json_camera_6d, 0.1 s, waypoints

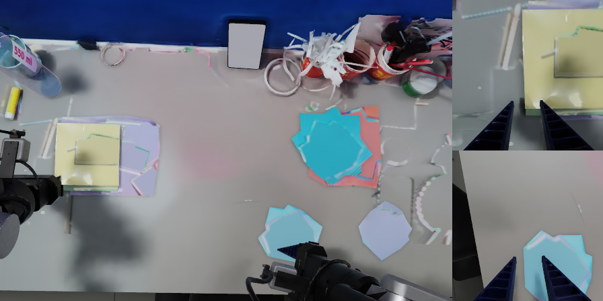R 112 231 768, -52 -4 85, 23 -97 9, 35. L -389 61 799, -3 -24 97, 100 1 3, 37. Camera 852, 3 -9 -100
{"right": {"position": [0.112, 0.231, 0.768], "rotation": [-0.823, -0.248, -0.511, 0.233, -0.968, 0.095], "gripper": 0.035}, "left": {"position": [-0.389, 0.061, 0.799], "rotation": [0.015, -0.970, -0.243, 0.999, 0.008, 0.032], "gripper": 0.037}}

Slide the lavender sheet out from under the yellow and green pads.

{"right": {"position": [0.112, 0.232, 0.768], "rotation": [-0.821, -0.250, -0.514, 0.234, -0.967, 0.097], "gripper": 0.036}, "left": {"position": [-0.388, 0.061, 0.802], "rotation": [0.016, -0.970, -0.242, 0.999, 0.008, 0.031], "gripper": 0.036}}
